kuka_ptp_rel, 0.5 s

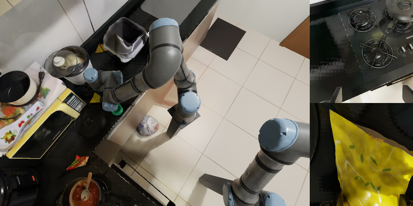R joints -123 -111 -115 -44 90 -1, 372 -702 9, 0 0 -100, -53 -85 0, 74. L joints -45 -53 -111 -87 69 41, 374 354 403, 46 -4 -89, -1 -100 5, 88. Camera 335 -164 1072, -19 -27 -94, -82 57 0

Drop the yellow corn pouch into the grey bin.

R: PTP_REL {A1 -0.81, A2 12.49, A3 0.56, A4 -6.91, A5 -2.83, A6 5.27}
R: GRIP(34.9)
